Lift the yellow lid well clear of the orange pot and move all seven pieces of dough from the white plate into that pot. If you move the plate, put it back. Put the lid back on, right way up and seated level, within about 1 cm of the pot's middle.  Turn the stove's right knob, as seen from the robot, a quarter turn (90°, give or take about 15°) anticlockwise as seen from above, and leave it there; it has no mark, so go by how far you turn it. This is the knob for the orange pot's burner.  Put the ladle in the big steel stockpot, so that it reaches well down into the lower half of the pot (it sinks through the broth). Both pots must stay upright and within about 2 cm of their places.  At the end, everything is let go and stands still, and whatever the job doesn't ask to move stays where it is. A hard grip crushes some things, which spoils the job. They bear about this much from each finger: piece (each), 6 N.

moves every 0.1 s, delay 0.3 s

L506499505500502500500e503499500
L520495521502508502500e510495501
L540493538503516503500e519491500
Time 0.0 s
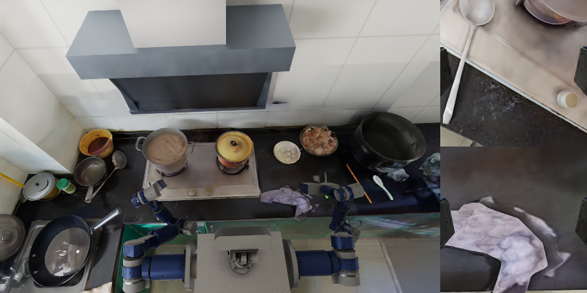C557 R608788378497586551600503501086e632786324 L408788374497586550582473551086e443783325

L561490548503522502500e526487500
L577488550505525502500e529484499
L586485546507526501500e529483497
L585484536506523500500e526483497
L571486525505518499500e521485498
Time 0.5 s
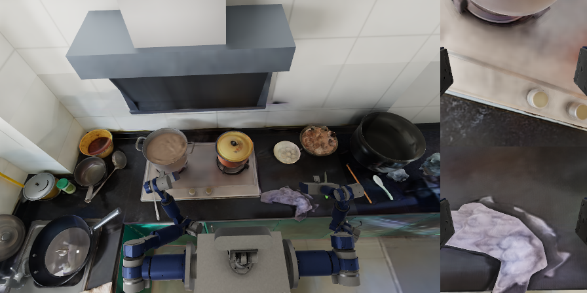C557 R608788378497586551600503501086e632786324 L429786391508585551593476526086e451779324

L543490514504511499500e512491499
L514494506502503500500e504497500
L501497502
L498497502
L498497502
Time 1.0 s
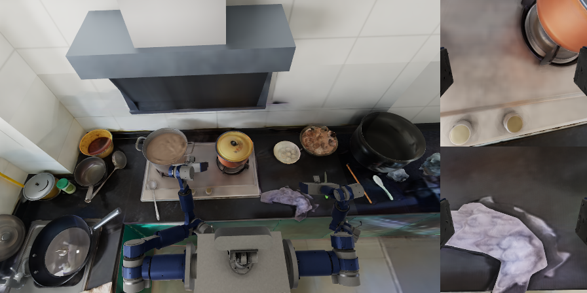C557 R608788378497586551600503501086e632786324 L464781405526581552596475491086e462773323

L498498502
L499498502
L499498501
hold
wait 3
L504498505501502500500e500499501
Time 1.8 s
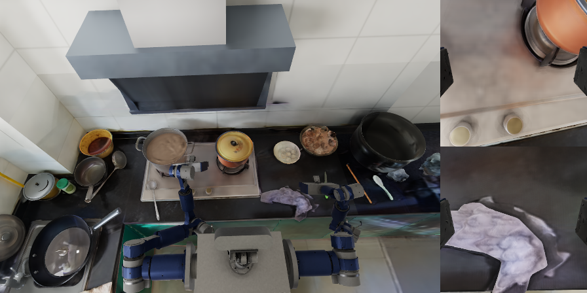C557 R608788378497586551600503501086e632786324 L464780406526581553597475491086e462772324

L517494517505506502500e500496503
L533489530508511505500e500494506
L548485537511515506500e500490509
L558484539512517506500e501488510
L562488536512517506500e501487511
L561491531512516505500e500487510
L555495523509515504500e500488509
